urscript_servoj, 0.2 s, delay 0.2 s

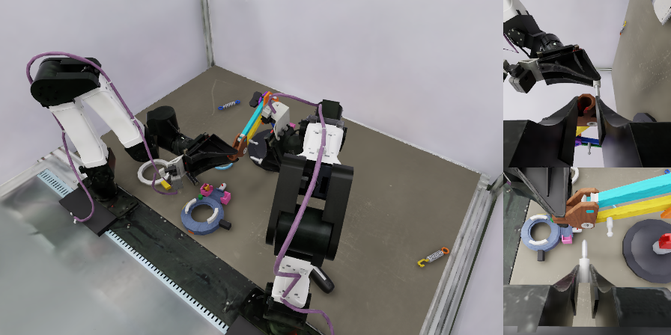R joints 21 86 64 -41 -57 -60, 257 -73 177, -8 88 -47, 100 9 0, 13. L joints -40 86 15 73 46 88, 211 1 184, 7 -100 3, -2 -3 -100, 23. Camera -230 -399 776, 54 42 -73, 60 -80 -1
servoj([0.3601, 1.4992, 1.1256, -0.7165, -0.9955, -1.0428]) # right
rq_move(216) # right
servoj([-0.6988, 1.5036, 0.2599, 1.2720, 0.8000, 1.5341]) # left
rq_move(187) # left

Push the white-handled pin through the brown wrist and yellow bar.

servoj([0.3927, 1.4878, 1.1136, -0.6323, -0.9933, -0.9591]) # right
rq_move(255) # right
servoj([-0.7194, 1.4901, 0.2565, 1.2662, 0.7580, 1.4823]) # left
rq_move(255) # left
